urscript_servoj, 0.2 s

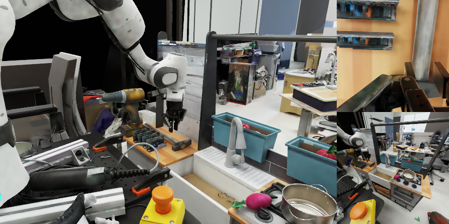R joints 32 64 -12 -80 28 145 87, 663 288 89, 4 13 -99, 99 11 5, 28. Camera 70 -558 512, 53 79 -31, 83 -56 0
servoj([0.5592, 1.1153, -0.2102, -1.3943, 0.4945, 2.5326, 1.5237])
rq_move(177)

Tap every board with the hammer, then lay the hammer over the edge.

servoj([0.5265, 1.1821, -0.1912, -1.2880, 0.5279, 2.4976, 1.5876])
